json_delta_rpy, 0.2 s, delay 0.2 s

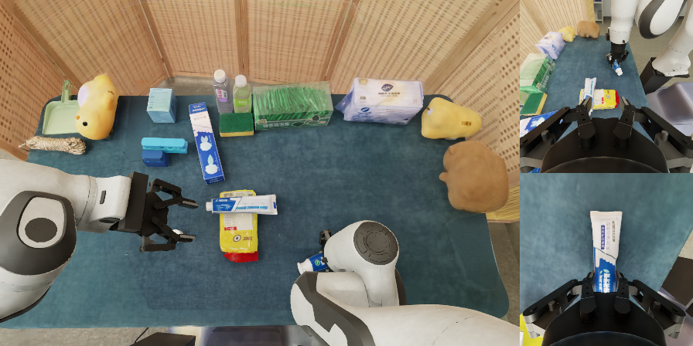R 334 -199 40, -1 0 -100, -93 -37 1, 38. L 370 130 238, 5 -70 -71, -100 -8 1, 57. Camera 263 -20 831, 35 2 -93, 8 -100 1

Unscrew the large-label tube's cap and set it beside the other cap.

{"right": {"position": {"x": 6.2, "y": 18.1, "z": 15.5}, "rotation": {"roll": 4.4, "pitch": 1.1, "yaw": -2.1}, "grip": 0.00}, "left": {"grip": 0.68}}
